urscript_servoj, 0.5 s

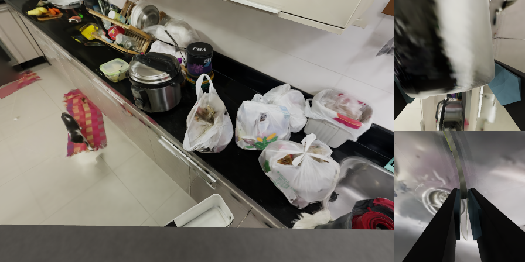R joints 114 -49 22 27 82 -24 7, 272 -755 36, 17 -18 -97, 39 91 -10, 9. L joints -48 -97 116 -85 63 -44 64, 204 63 279, 54 -84 0, 0 0 -100, 73. Torso joints 119. Base. Camera 70 -1 928, 64 -1 -77, 1 -100 1
servoj([1.9939, -0.8527, 0.3784, 0.4770, 1.4349, -0.4225, 0.1256]) # right
rq_move(226) # right
servoj([-0.8458, -1.6969, 2.0202, -1.4808, 1.0967, -0.7677, 1.1152]) # left
rq_move(29) # left
set_torso([0.119])
set_base([0.000, 0.000, 0.0000])

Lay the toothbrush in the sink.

servoj([1.9979, -0.8636, 0.3851, 0.4581, 1.4458, -0.4225, 0.1058]) # right
rq_move(65) # left
set_base([0.000, 0.000, -0.0002])
